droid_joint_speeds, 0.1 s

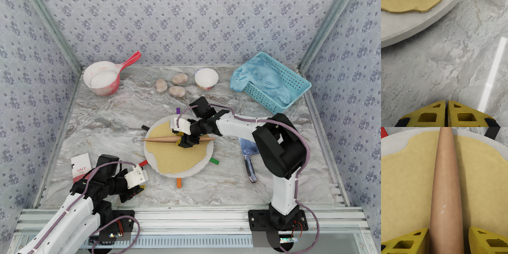R joints 38 112 70 -14 -33 -44, 303 49 52, 2 70 -71, 100 2 4, 33. L joints -17 36 9 -37 29 46, 124 188 13, 24 -56 -79, -92 -39 -1, 0. Camera -113 -3 857, 50 0 -86, 0 -100 -1

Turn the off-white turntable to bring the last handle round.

[-0.15, 0.29, 0.46, -0.27, -0.05, -0.16, 0.65, -0.01, 0.04, 0.03, 0.00, 0.00, -0.01, 1.00]
